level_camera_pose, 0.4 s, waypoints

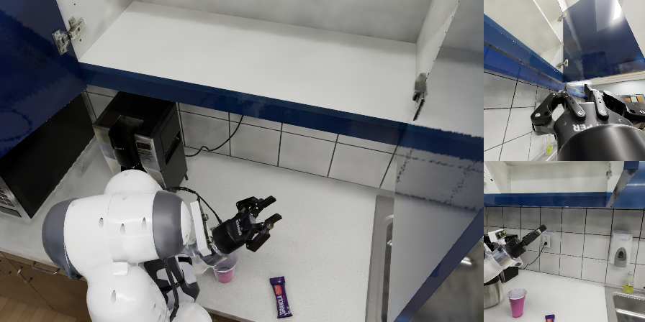R 75 808 552, 76 -63 17, 20 -2 -98, 48. Camera 1270, 0 76 66, 100 0 0
R519702388576437517520498402048

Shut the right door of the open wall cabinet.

R524701388575436516520500402048
